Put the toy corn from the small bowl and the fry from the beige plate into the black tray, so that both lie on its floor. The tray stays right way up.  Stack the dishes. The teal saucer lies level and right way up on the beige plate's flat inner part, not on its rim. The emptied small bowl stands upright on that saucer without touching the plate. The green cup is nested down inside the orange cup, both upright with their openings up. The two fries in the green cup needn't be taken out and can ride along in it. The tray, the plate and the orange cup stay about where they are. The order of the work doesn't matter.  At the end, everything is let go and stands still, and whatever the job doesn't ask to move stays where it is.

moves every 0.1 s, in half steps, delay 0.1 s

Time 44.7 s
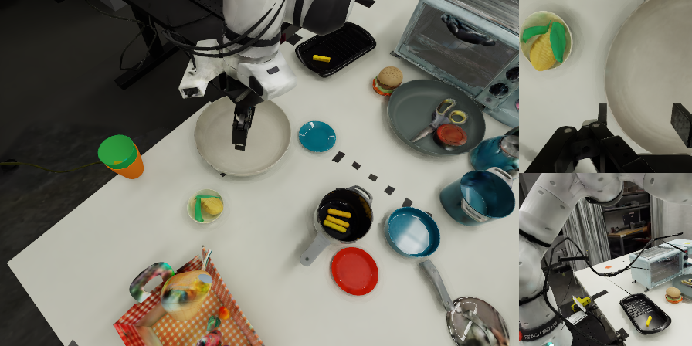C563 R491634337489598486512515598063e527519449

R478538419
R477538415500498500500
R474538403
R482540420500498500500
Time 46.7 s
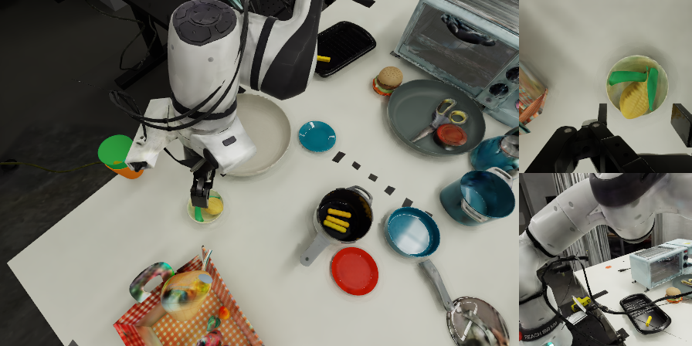C563 R473638307485598484506517598063e512544431

R520540491499506494500
R520540491499506494500
R520540491499506494500
R516536490
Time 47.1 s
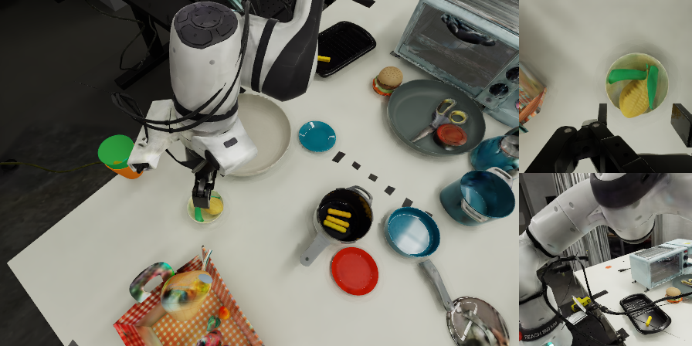C563 R475640307487598484508517598063e511545431

R508526490
R502512491
R499502494
R499494496
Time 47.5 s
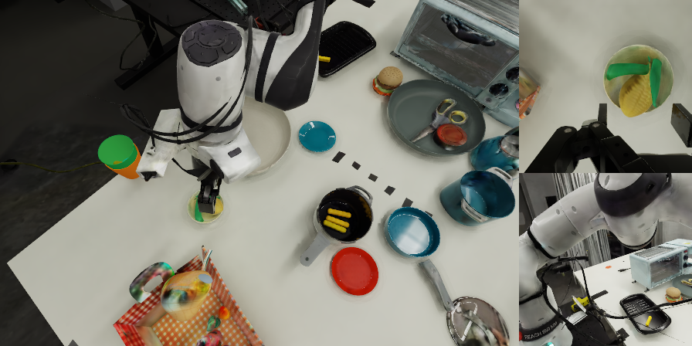C563 R476644306487598484509517598063e511548430

R500494500
R502494501
R501498504
R501498504
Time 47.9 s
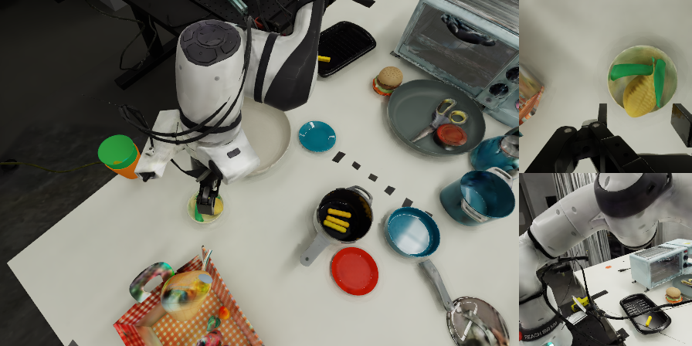C563 R476643306487598484509518598063e510548430

R501498504
R501498504
R501498504
R501498504
R501498504
R501498504
R501498504
R501498504
R501498504
R501498504
R501500506
R501500504
R501500504
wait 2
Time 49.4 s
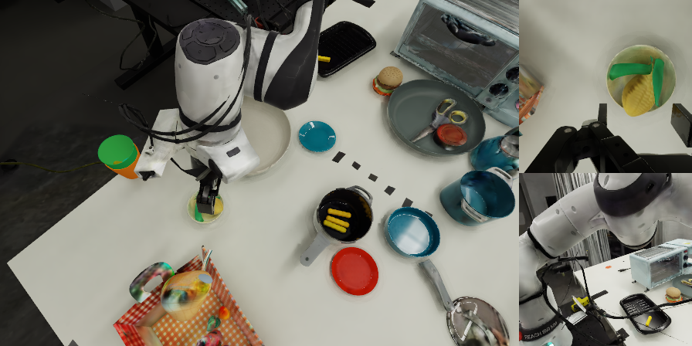C563 R476643306488598484510517598063e511548430

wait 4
R497512497496510499500
R494522493489520498500
R496536493487524497500
R499544496489522497500
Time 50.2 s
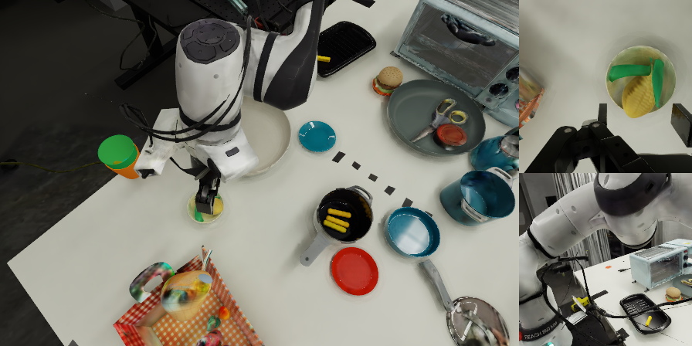C563 R475645306487597482515520597063e511548430

R501540496491518498500
R499538494494512499500
R500534492496508499500
R500532490496506501500
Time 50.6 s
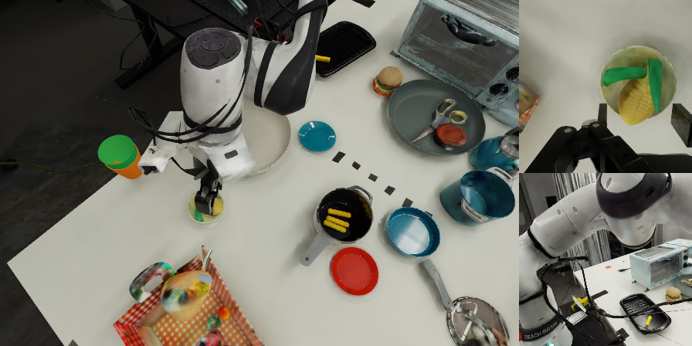C563 R476649307488597480520522596063e512548430

R499524488496506501500
R497524488496506501500
R499526486498506500500
R499524486
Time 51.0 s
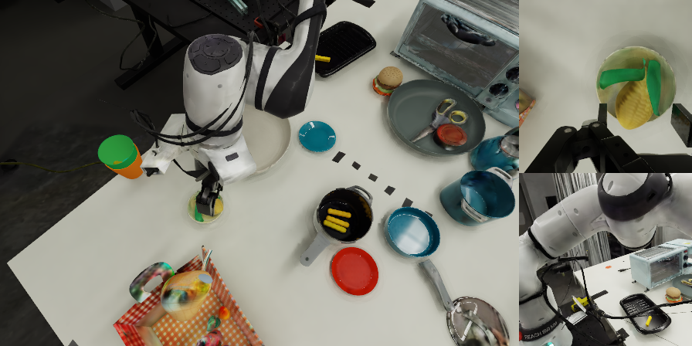C563 R476651307487597480520522595063e513549430

R499524486
R500522484
R500520482
R502516481
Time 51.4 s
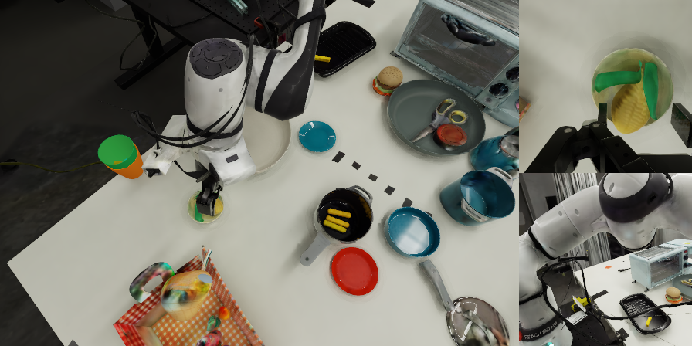C563 R475653308487597481521521595063e513550430

R501514479496504499500
R499512480496504499500
R499512480496504499500
R499512480
R498512482
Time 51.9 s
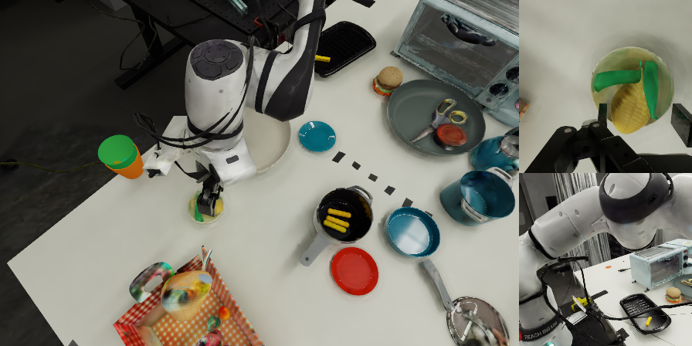C563 R476653308487597481522522595063e513551430

R498508484
R497504488
R498498492
R499496496
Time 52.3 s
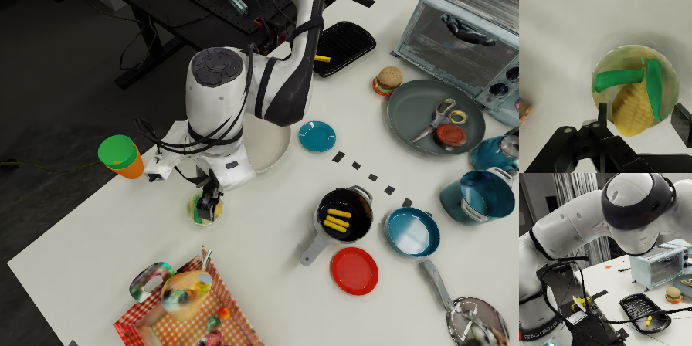C563 R475655306487597480523523595063e512554429

R500494500
R501496504
R499498506
R499498506
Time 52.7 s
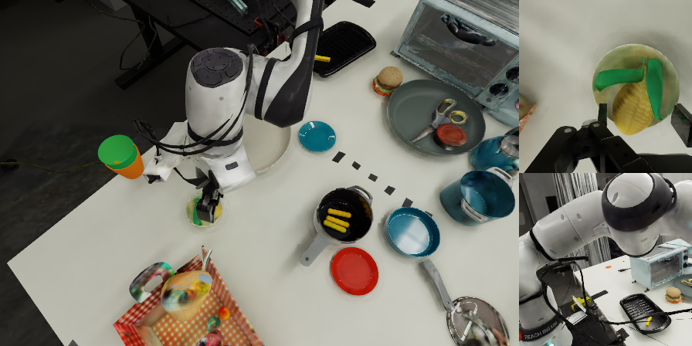C563 R475655305487597479523523595063e511554429

R499498506
R499498506
R501500506
R501500506
R501500506
R501500506
R501500506
R501498506
R503498505
R503498503
R503498503
R500496502
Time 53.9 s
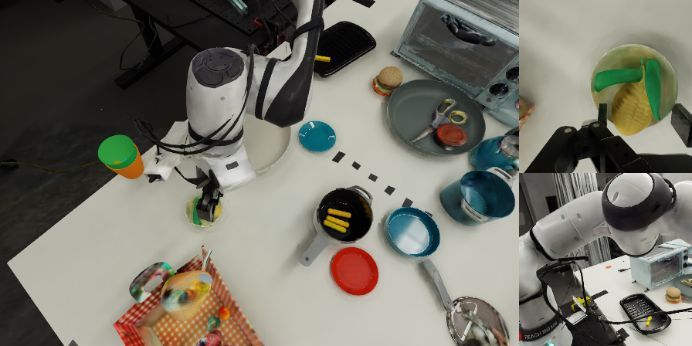C563 R475655305487597479522523595063e512554429

hold
hold
hold
hold
hold
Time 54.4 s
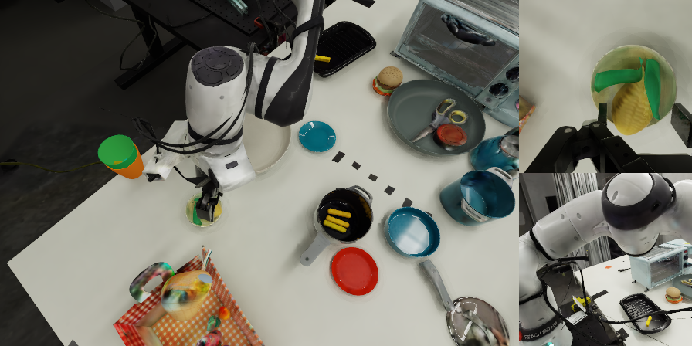C563 R475655305487597479523523595063e512554429

hold
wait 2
R502502500500498500460
R502502500500498500460
R502502500500498500460
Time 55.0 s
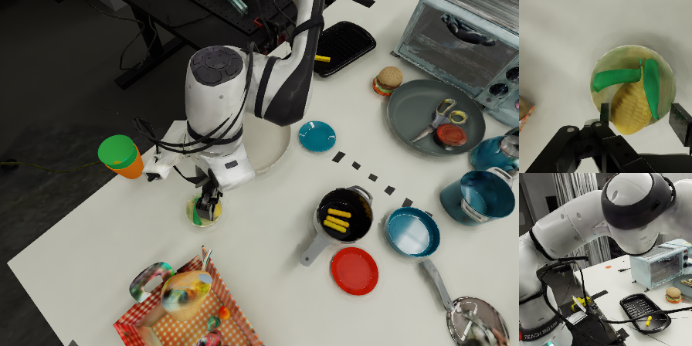C563 R475654306487597480523523595056e512553429

R502502500500498500460
R500502500500498500460
R500502500500498500460
R500502500500498500460
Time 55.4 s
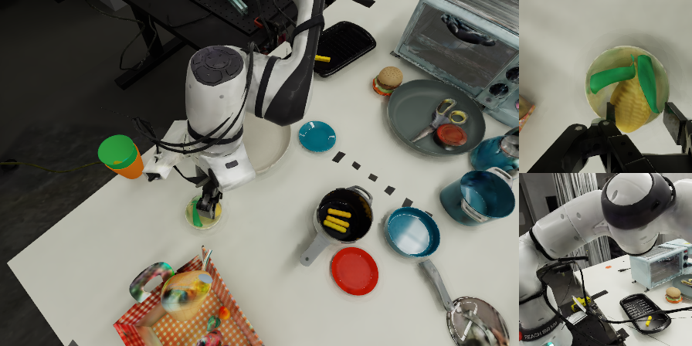C563 R475654306487597480523523595050e512553429

hold
hold
hold
hold
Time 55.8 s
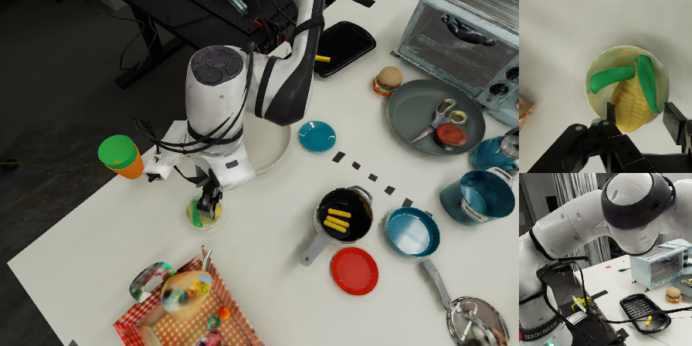C563 R475654306487597480522523595049e512553429

R500484500
R500464500
R513432519
R526402539
R540408564502502500490
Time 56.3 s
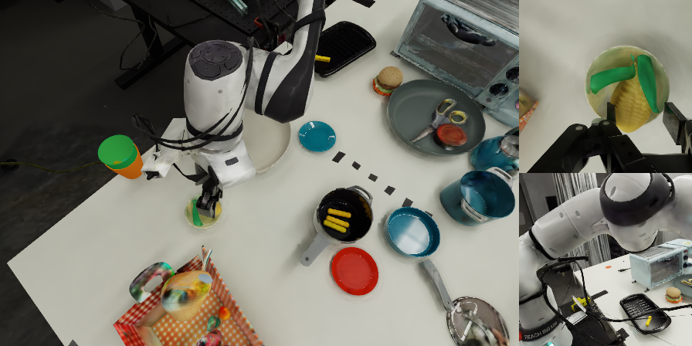C563 R476651306488597479522523595049e513550430

R549424583
R552446594506502499490
R534466578
R527474576
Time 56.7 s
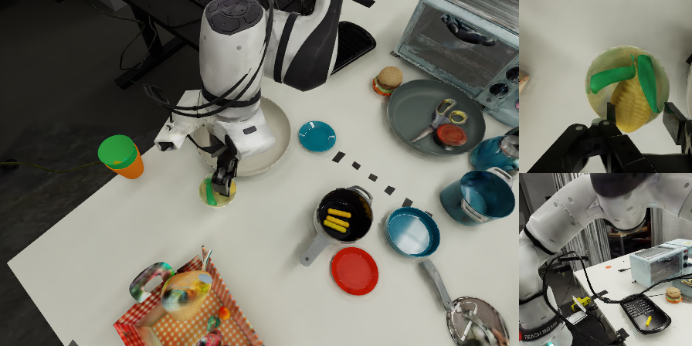C563 R486642315490598481522520595049e521538436

R522476575501502504490
R528474580
R522474563
R524472564497502503490
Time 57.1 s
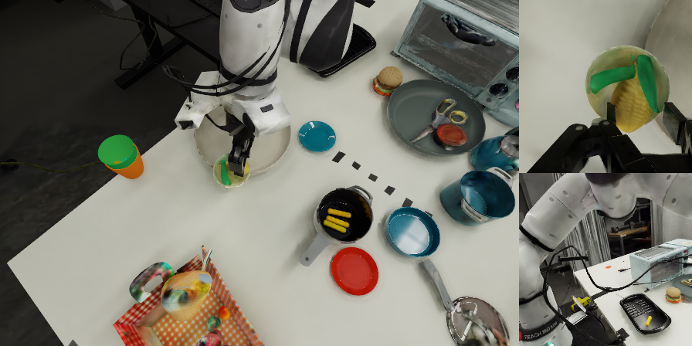C563 R493641328491598485522517596049e527529443

R526472566499502502490
R528472571
R520472555
R522472556496504501490
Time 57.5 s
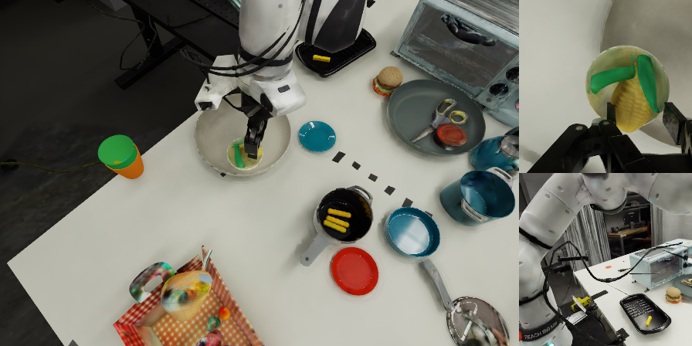C563 R500641339492599487521515597049e532523450

R525472560496506501490
R528472565496506501490
R521472551496508501490
R525472552494508501490
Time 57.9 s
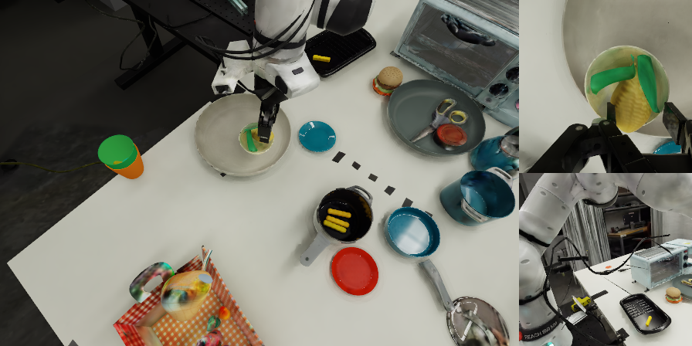C563 R507641349493599489520512597049e535517456

R527470553494510501490
R531470560494510501490
R524470546494510501490
R526470547494510501490
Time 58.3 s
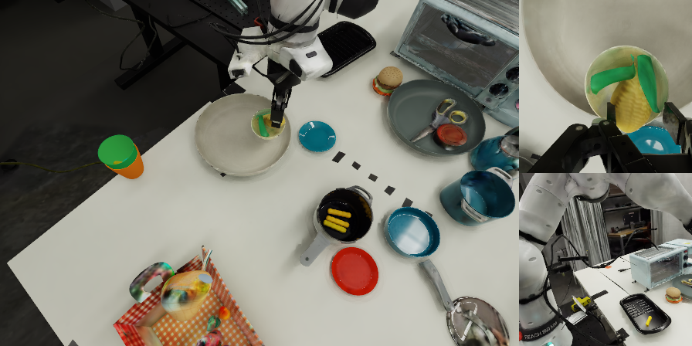C563 R513641358494599490520511597049e536513462

R525470550494510501490
R530470554496510501490
R520470540494510501490
R525468541494508501490
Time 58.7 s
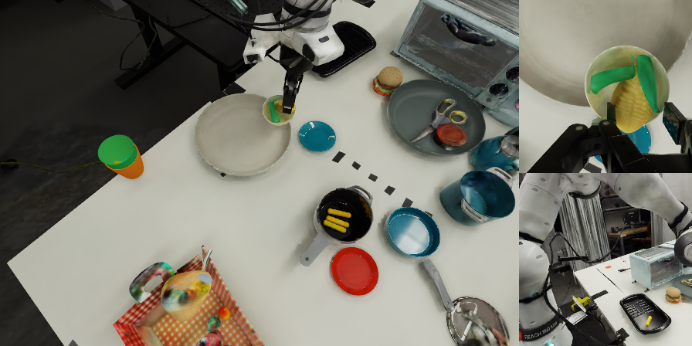C563 R521642370495600492520508598049e538508470

R526468545494508501490
R531468552494510501490
R524470537494510501490
R527470541494510501490
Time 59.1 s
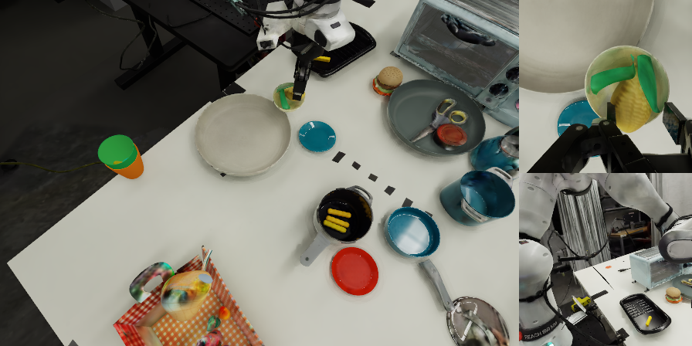C563 R527641379495600494520507598049e538505476

R529470542494510501490
R532470548494510499490
R527470533494510499490
R529470536494510499490
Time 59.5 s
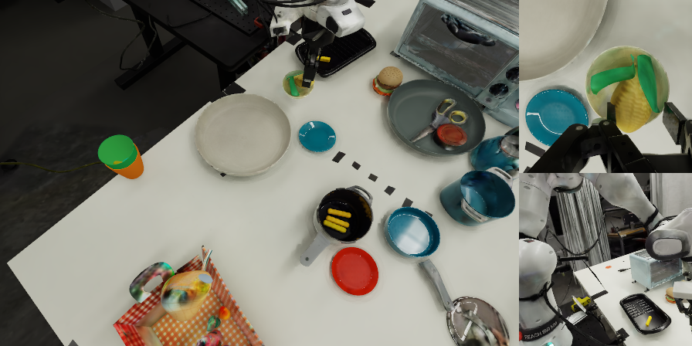C563 R533641390496600496520505598049e537501482

R532470537494510499490
R538470544493510498490
R532472529491510498490
R535472533493510498490
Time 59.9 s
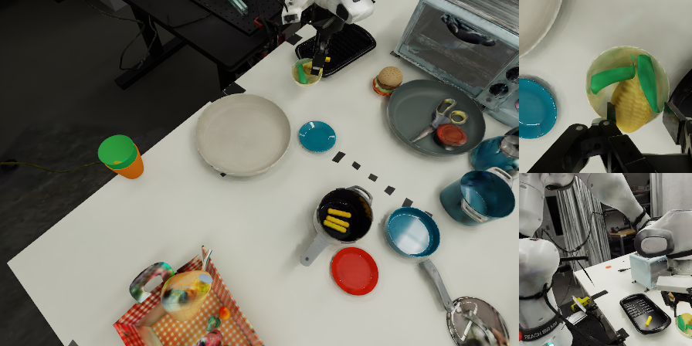C563 R540641401496600498520503598049e536498489

R535474535493510498490
R541472541493510498490
R535474526493510498490
R538474530493510496490
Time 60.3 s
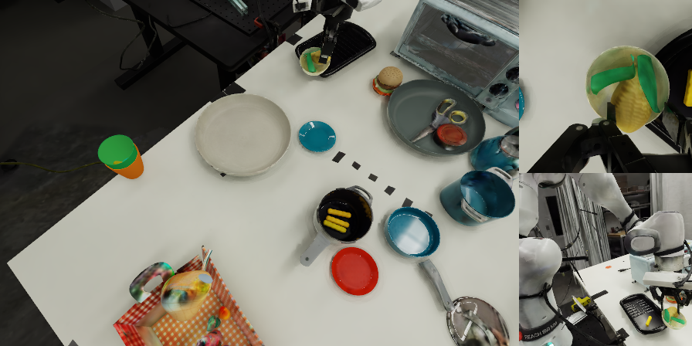C563 R546641410496600500520501598049e533495494

R541474531493510496490
R546474538493510496490
R541474525493510496490
R544476526493510496490
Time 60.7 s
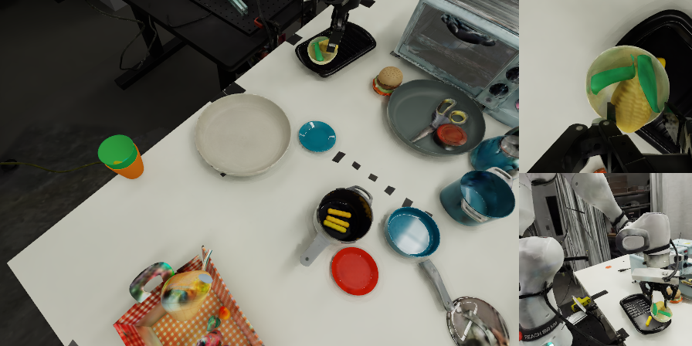C563 R552641421497600501520500598049e531493499

R546476528493512496490
R552476535492512494490
R546478522492512494490
R549478525492510494490
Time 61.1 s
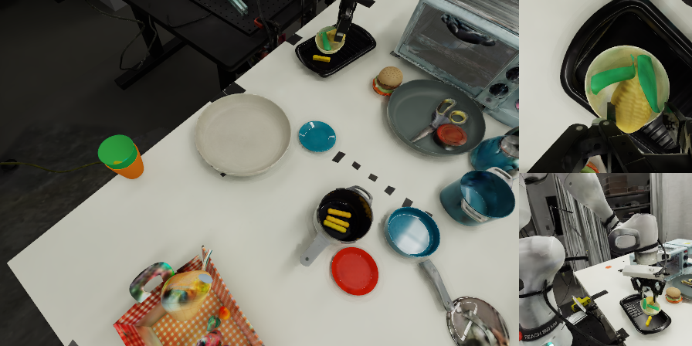C563 R558640431498600503520498598049e528491504

R552478526493510496490
R558478533493512496490
R550478521493512496490
R544506510493512496490
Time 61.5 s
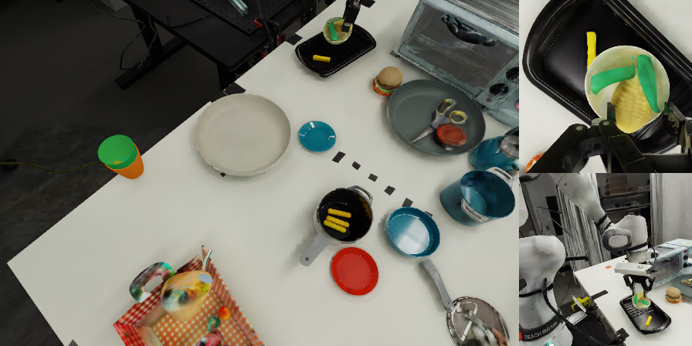C563 R565640441498600504520497598049e526490507

R536528495490512494490
R529528483490512494490
R519534469490512494490
R512534456491510496490
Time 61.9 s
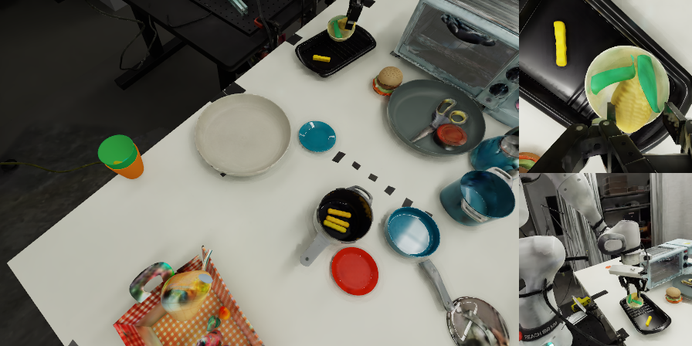C563 R569645448499600504521496598049e528491507

R510536450489508497490
R511522446489506498490
R515520445489506498490
R518516446489506498490
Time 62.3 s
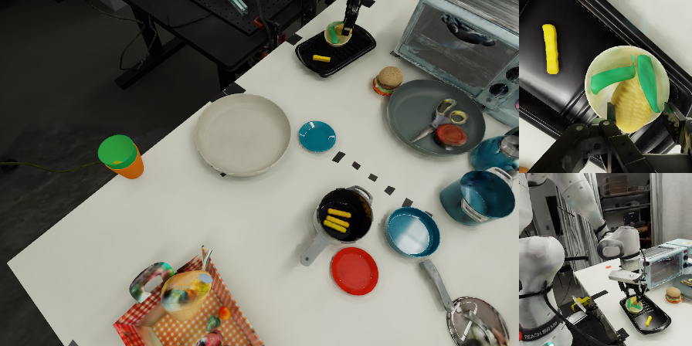C563 R568651449500600505522495597049e533494506

R518516448489506498490
R514512447489506498490
R510518448488506501490
R506522449488506501490
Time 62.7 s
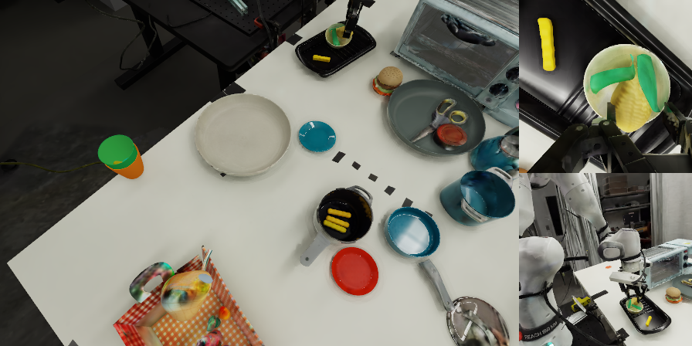C563 R569652449501600505522494597049e536495505

R504522448488506503490
R500524449489506505490
R495528448489506505490
R493526448487506507490
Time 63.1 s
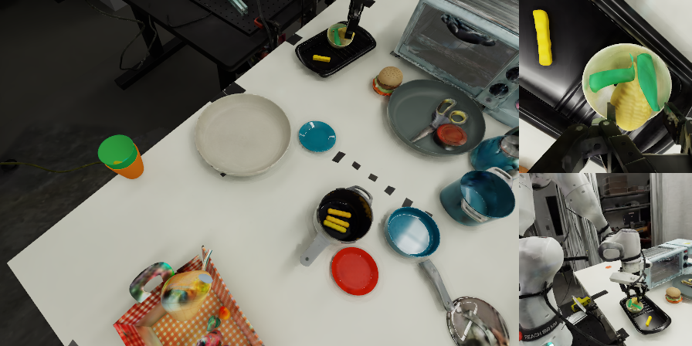C563 R571653449503600505523494597049e537496504

R491524449487504507490
R487524448487504507490
R485522448487506507490
R485522448487506507490
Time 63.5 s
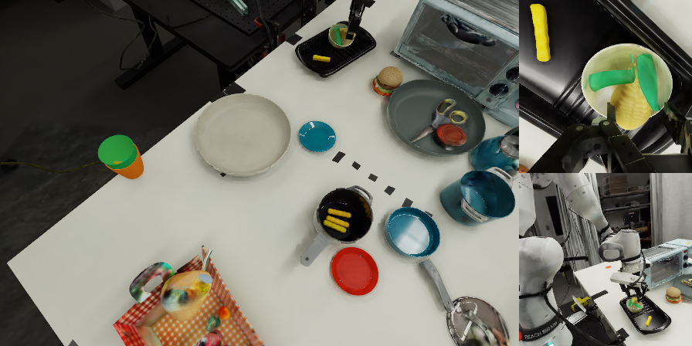C563 R572654449504600505522494597049e537496504

R483522449488506509490
R483522449490506509490
R483520449490506509490
R489508464491504506490
R493494481495502503490
R493474481495502503490
R493454479495502503490
R485420465494506501490
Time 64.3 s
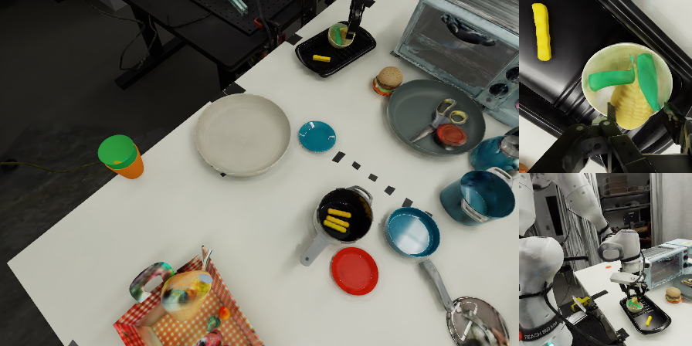C563 R571653448503600504520495598048e536495505

R479390449493510498460
R470400435496512491460
R462420431497512486460e376452446
R453446427499512486460
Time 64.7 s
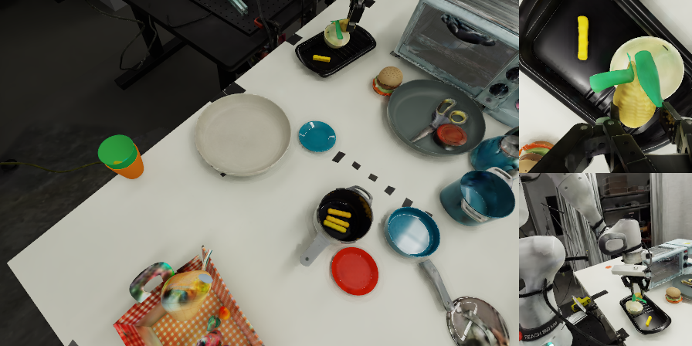C563 R567642441500600498518502598043e525490505

R466466438499512488460
R471474425493510489490
R471474408489506490490
R463474392485504491490
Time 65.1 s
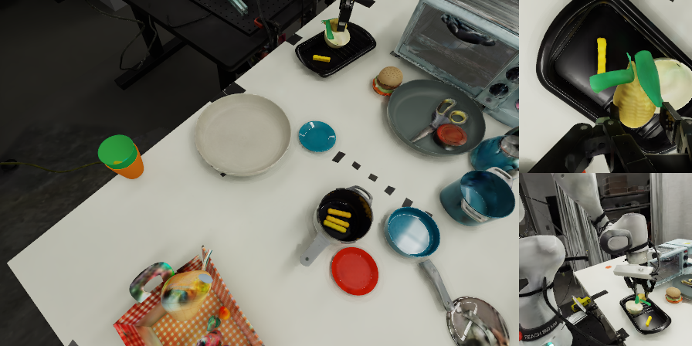C563 R559638436504600501521498598043e515486499

R466474397487504491490
R465476391487504489490
R466476387487504489490
R459476376485504489490
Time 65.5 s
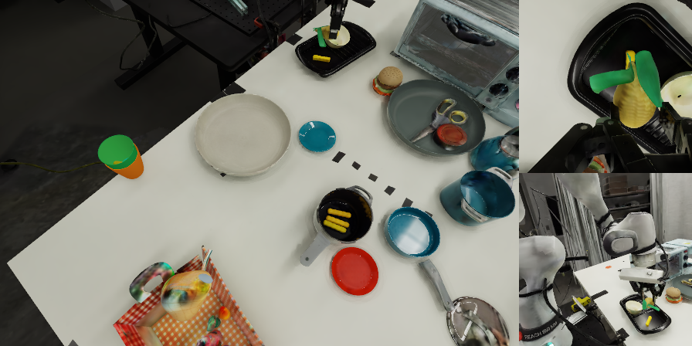C563 R552638427506600499520500598043e512486494

R466474385485506489490
R459476382484506492490
R454480381482506494490
R447484375483506496490
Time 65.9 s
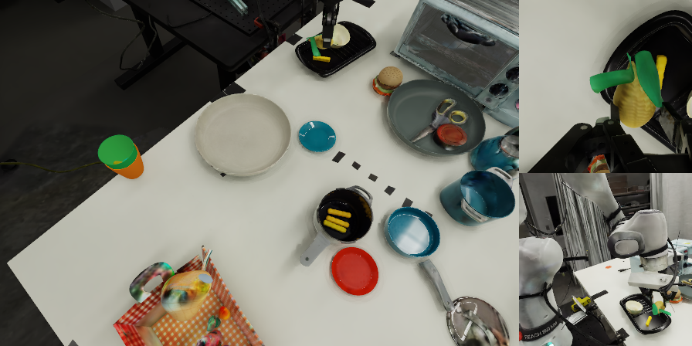C563 R547637416513599496520501598043e512487491

R452486386484506500490
R448496387486506501490
R448506389488506501490
R455508400490506502490
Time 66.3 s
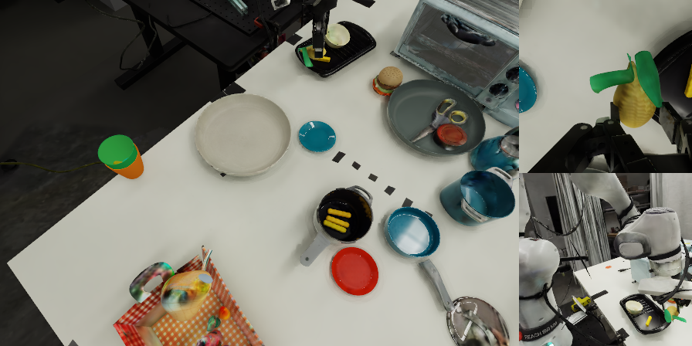C563 R540637406515598491521506598043e516489488

R465526418493504504490
R480536437495504503490
R490544449495504503490
R491532455495506503490
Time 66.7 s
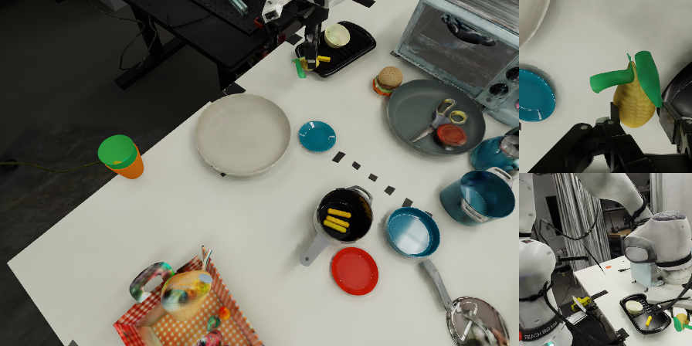C563 R537641401515598490520507598043e521492484

R489528453495506503490
R489522453495506503490
R488518451494506501490
R488514451494506501490
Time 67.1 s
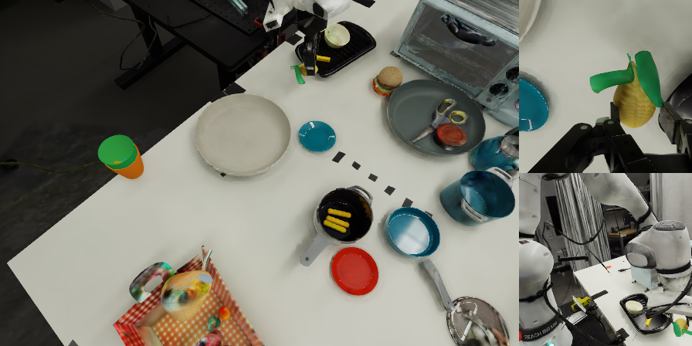C563 R537646402514598490520507598043e527495482

R489512453494506501490
R491512453494506501490
R491510455494506501490
R491510455494506501490
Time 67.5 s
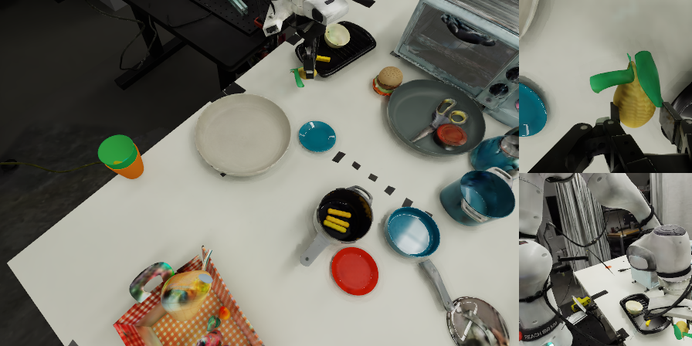C563 R537649401514598490520507598043e529497480

R489510455494506501490
R489506455494506501490
R489502455494506501490
R489498455494506499490
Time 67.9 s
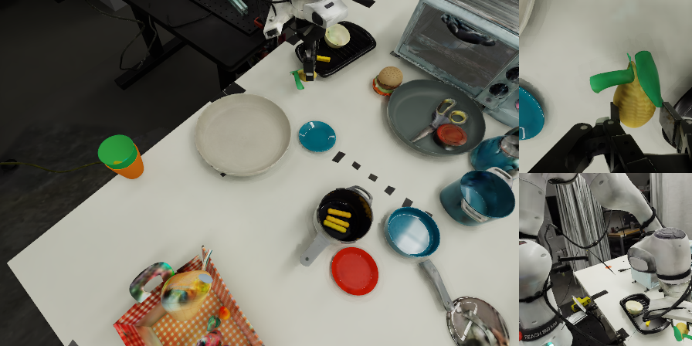C563 R537650401514599490520507598043e531498479

R489496455494506499490
R489496455494508499490
R489496455494508499490
R490496461496506501490
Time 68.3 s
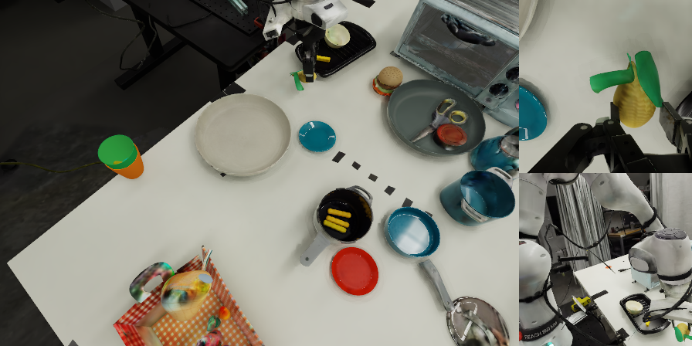C563 R537650400514598489521508598043e531499478

R491498473
R495500487
hold
hold
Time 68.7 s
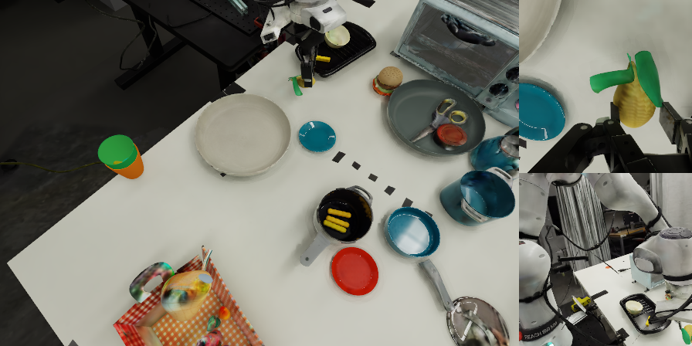C563 R536650395513598487522510597043e532500477

R501498506
R501498506
R503498503
R503498503
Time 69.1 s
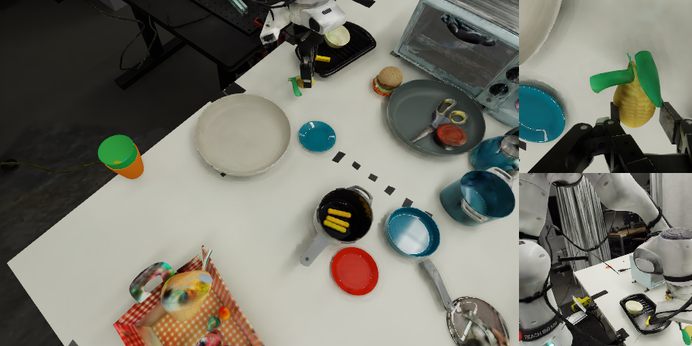C563 R535650395513598488522509597043e532500477

R503498503
R503498503
R501498504
hold
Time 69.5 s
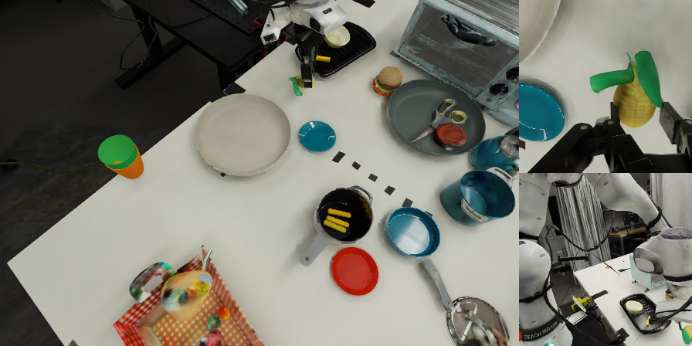C563 R536650395514598488522509597043e532500477

hold
hold
hold
hold
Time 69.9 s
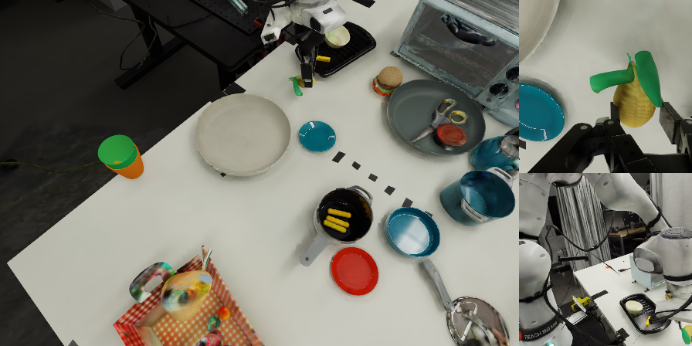C563 R536650395514598488523509597043e532500477

hold
hold
hold
hold
hold
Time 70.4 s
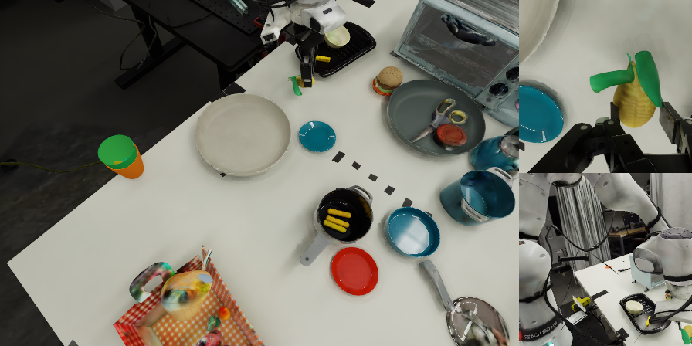C563 R536650396513598488523509597043e533500477

hold
R500512500507500504490
R500524500515502509490
R500526500515502509490
R499532494513502509490
R497536488511502510490
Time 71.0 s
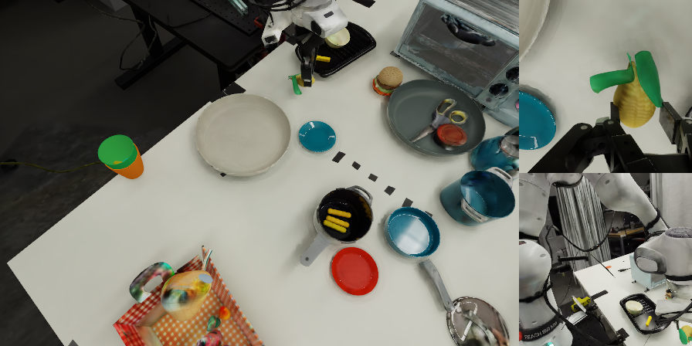C563 R536651397512599494523504597043e533501477

R497538486508500508490
R498532484506500509490
R498532484504500507490
R501532485
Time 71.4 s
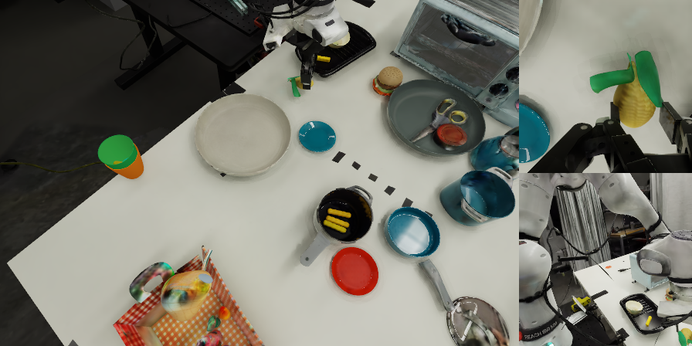C563 R535655398509600498523500597043e536503476

R501528485
R501528487
R503528489
R505526488
